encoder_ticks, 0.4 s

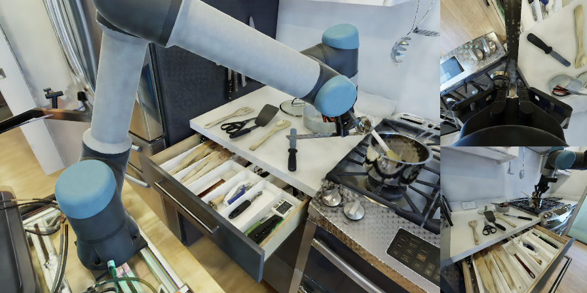R joints -215 -68 95 -135 -85 -186, 645 -264 204, 31 -11 -95, 47 88 5, 16. Camera -70 -500 618, 56 60 -58, 72 -69 -2
-400,1274,3130,509,1079,-70,16

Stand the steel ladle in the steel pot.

-417,1395,2861,765,1068,226,0
